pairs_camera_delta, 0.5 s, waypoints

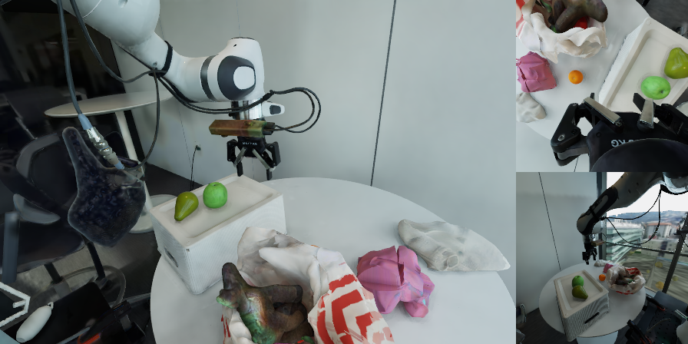R -10 16 714, 7 93 37, -90 -10 42, 88. Camera 596, -8 -90 -43

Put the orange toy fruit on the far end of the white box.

position x=+141 y=+32 z=-60 rotation rx=-2.6 ry=-1.7 rz=+5.6 grip=-1
